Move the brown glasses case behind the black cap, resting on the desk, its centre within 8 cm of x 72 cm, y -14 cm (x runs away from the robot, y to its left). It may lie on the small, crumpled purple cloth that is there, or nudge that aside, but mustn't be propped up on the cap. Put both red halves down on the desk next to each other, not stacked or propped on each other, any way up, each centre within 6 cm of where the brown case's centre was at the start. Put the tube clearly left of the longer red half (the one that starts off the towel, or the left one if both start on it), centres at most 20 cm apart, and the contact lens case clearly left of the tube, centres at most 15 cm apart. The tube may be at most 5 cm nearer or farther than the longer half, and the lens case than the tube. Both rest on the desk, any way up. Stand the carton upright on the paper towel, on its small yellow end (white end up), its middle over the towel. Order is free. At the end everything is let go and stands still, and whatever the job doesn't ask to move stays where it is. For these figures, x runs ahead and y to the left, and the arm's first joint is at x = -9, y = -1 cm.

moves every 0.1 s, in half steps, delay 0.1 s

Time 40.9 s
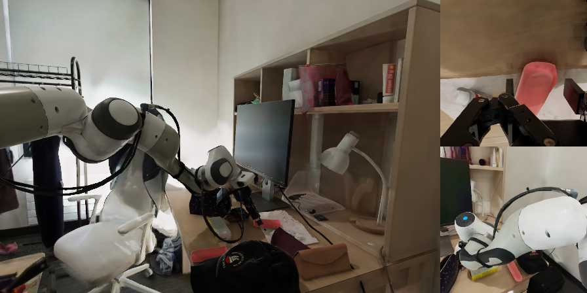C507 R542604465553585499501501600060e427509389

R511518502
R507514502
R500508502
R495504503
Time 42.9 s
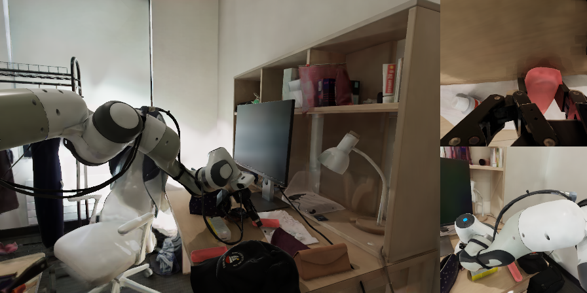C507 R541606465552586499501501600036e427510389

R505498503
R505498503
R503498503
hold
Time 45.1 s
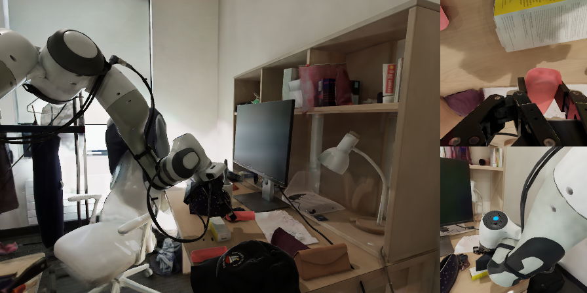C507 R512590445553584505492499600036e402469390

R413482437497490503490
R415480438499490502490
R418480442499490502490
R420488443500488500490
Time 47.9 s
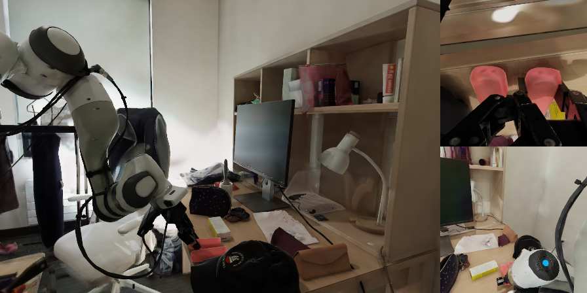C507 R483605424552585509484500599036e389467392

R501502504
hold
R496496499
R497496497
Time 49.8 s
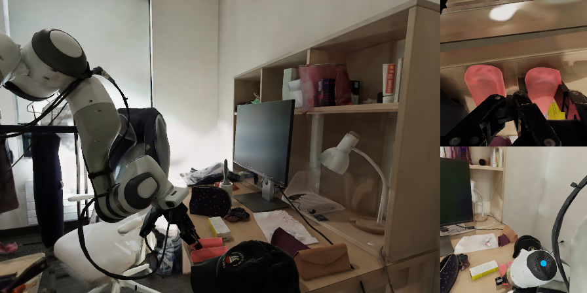C507 R483606424553585509483500599036e390468392

R500498498498500500516
R501500498498500500516
R501500498498500500516
R500500500500500502509
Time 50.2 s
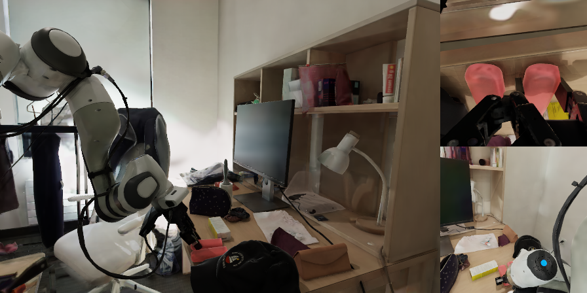C507 R483605424553585509483500598046e390468392

R500470500
R500440500
R502418500
R502406500
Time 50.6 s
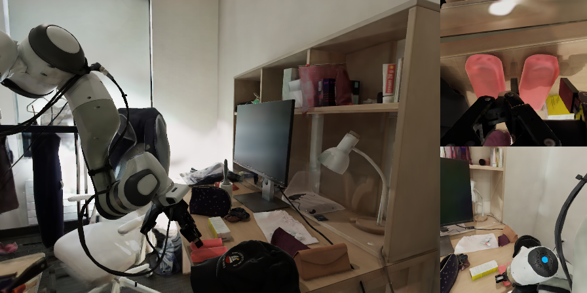C507 R484601425553584510482500598051e389465391

R500428502500508510525
R500452502504514516525
R505474503510524524522
R511486503515530529513
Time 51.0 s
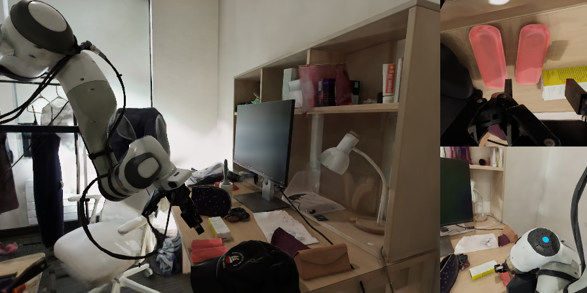C507 R485591425552585509485499599063e388457385

R517494510521536534500
R525494519523540536500
R528494524523542536500
R529496526523542536500
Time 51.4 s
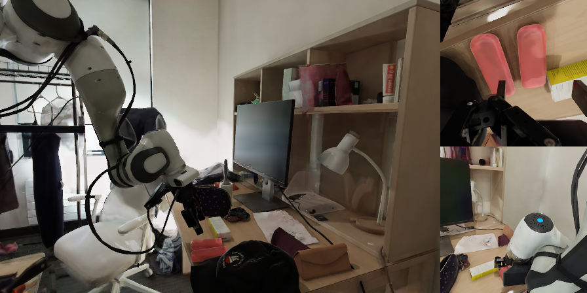C507 R486590424539592509503489599076e399450377

R527502526523542536500
R527508526521542536500
R528512524521542536500
R528514524521542536500
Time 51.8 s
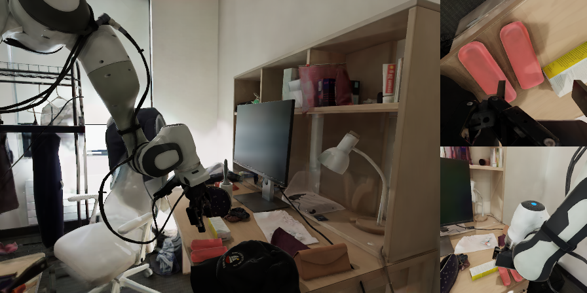C507 R490589426525596513526481595076e410448369

R530516523522540538500
R530518523522540538500
R532520523520540538500
R535524524519542536500
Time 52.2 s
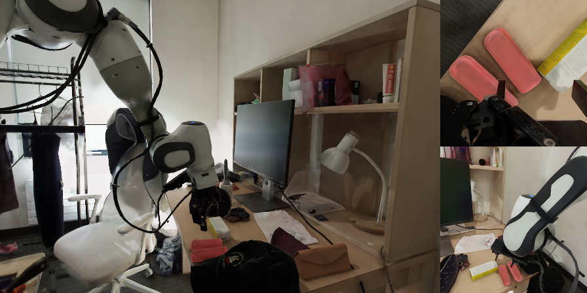C507 R493589428511597520547477585076e417449365

R535530526519542536500
R535534526520542538500
R535538526520544538500
R537538526520544538500
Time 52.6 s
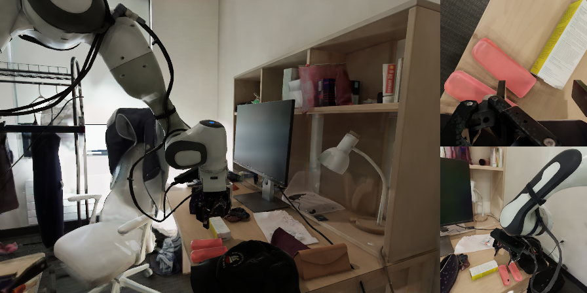C507 R496588429500596529565479572076e423450361

R539538525520546540500
R539538525520546540500
R532536523514536532500
R532534521513534530500
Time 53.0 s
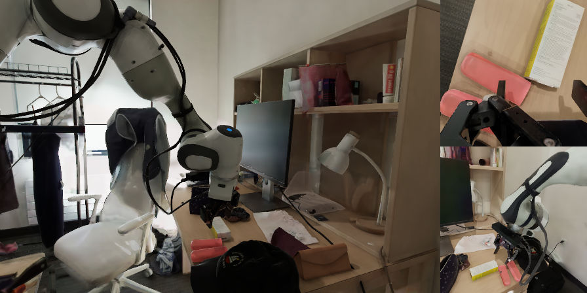C507 R499589431490592539580484558076e429454359

R528534522513534530500
R526532522511534528500
R527534518511534530500
R529534518512536532500
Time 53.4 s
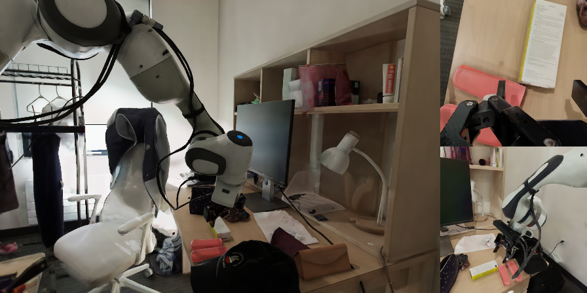C507 R502590433486588546588489546076e433456358

R529534516514534532500
R526532512510528524500
R521532509505520519500
R515530509501514514500
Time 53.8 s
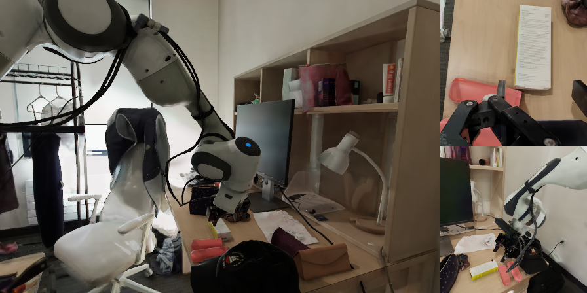C507 R503590434484583553593495537076e436459357

R511528510501512512500
R511528510500510510500
R510528506500510510500
R511528503500508508500
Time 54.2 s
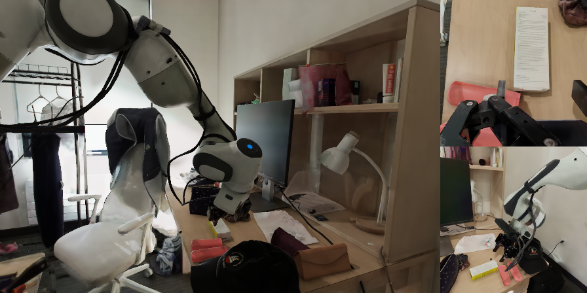C507 R504591435483583554594497534076e437460357

R509522502499506506500
R506512501
hold
R500494502
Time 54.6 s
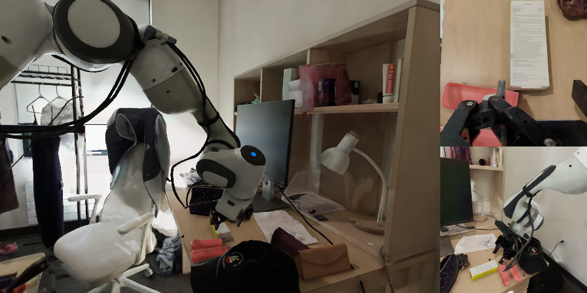C507 R506595435482582555595500530076e440463357

R498492500
R496494499
R495496495
R494498493
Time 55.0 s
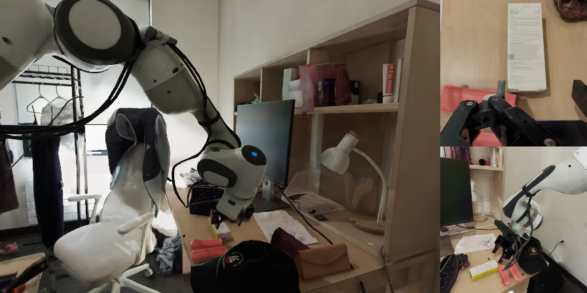C507 R506594436482582555595500530076e440463357

R494498493
R494498493
R494498493
R494498493
R494498493
R494498493
R495498495
R497498495
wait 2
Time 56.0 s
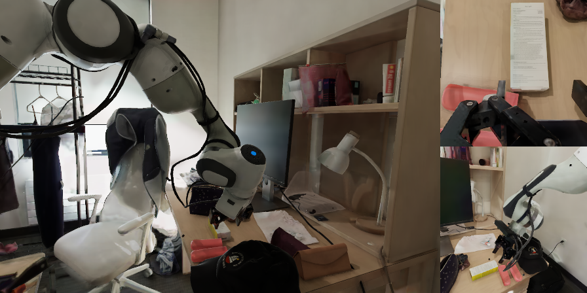C507 R505594435482582555595501531076e439463357

hold
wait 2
R494516510
R486530518
R482544527
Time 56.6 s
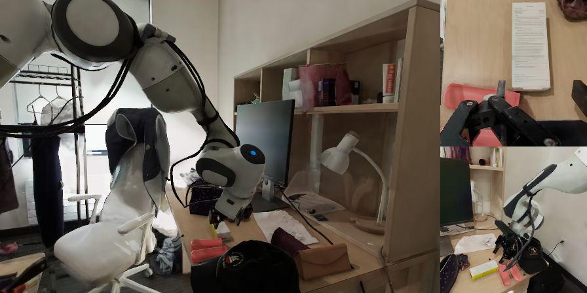C507 R504594435482582554595501531076e439463357

R486554536
R495558538
R502558541503506497500
R510550541503506497500
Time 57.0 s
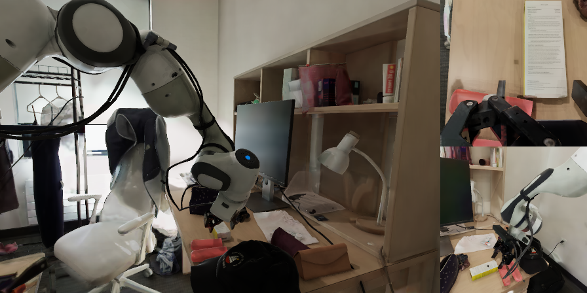C507 R500599437480583552594502533076e439464359

R516542541505506497500
R511546538506506499500
R509550539506506499500
R509550535504506499500
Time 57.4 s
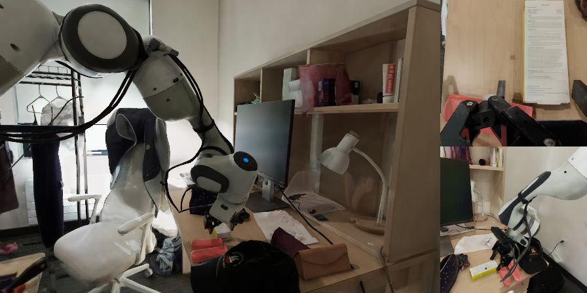C507 R500601439481583552595502533076e440466360

R514540534506506499500
R518528533506506499500
R522518530507506496500
R523512525507506496500
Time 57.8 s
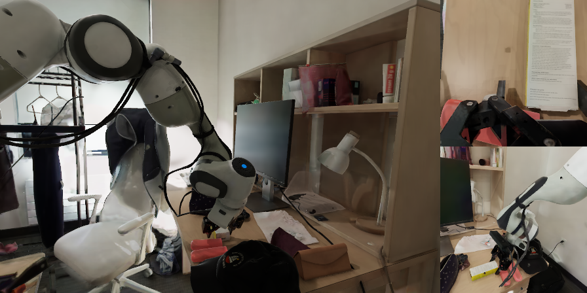C507 R498605440480583552594503533076e441469362

R520508524505506497500
R520506522506506499500
R520508522506506499460
R519508520506506499460
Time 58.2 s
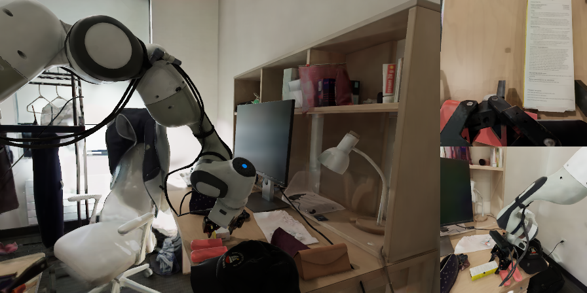C507 R499605440480583552594502533074e441469362

R517510520506506499460
R517510519506506499460
R515510519506506499460
R514512517506506499460
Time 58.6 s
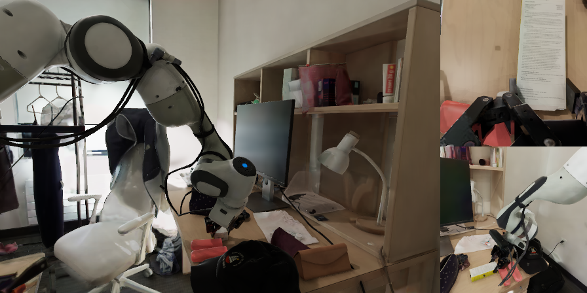C507 R499604441481583552595502532053e441469362

R514512517506506499460
R512512516503504497460
R509512510
R507512504
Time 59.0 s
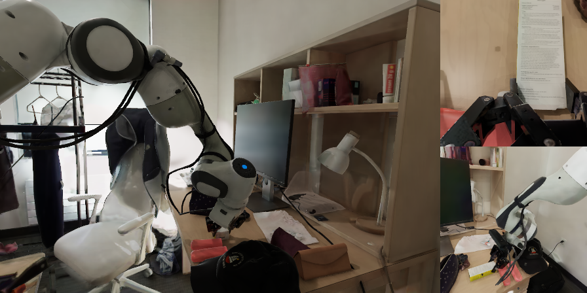C507 R501605443482582554595501530052e441470362

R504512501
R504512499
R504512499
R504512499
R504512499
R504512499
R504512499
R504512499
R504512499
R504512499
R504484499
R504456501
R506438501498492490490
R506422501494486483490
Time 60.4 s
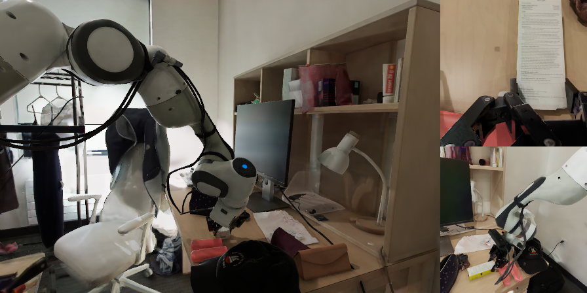C507 R502604443483582555595500530052e441469362

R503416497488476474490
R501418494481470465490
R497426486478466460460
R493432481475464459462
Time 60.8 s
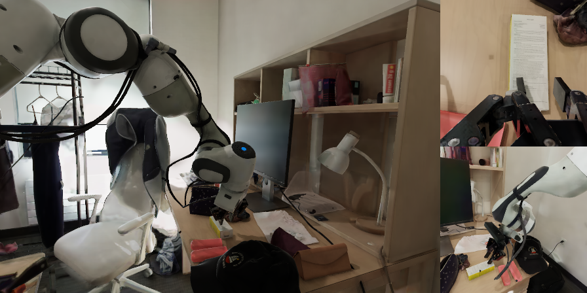C507 R505594447488585552592489539035e437465363

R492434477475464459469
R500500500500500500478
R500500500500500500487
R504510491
